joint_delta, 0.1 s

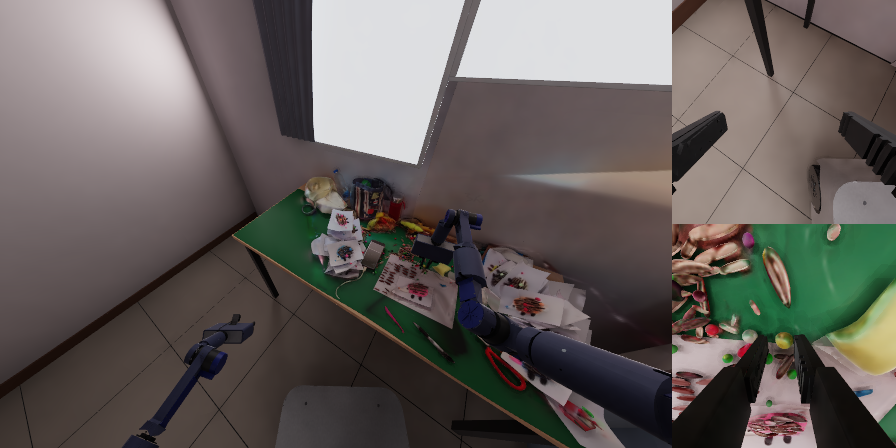R joints -34 98 120 -57 -24 90 5, 674 -374 23, -1 0 -100, -41 -91 0, 19. L joints 75 88 -78 -81 8 45 -17, 463 437 -138, 56 1 -83, 1 -100 0, 82. Base. Camera 176 -1 746, 72 3 -69, 2 -100 -2

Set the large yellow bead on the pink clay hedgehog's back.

R500499500503500496501499 B500500500
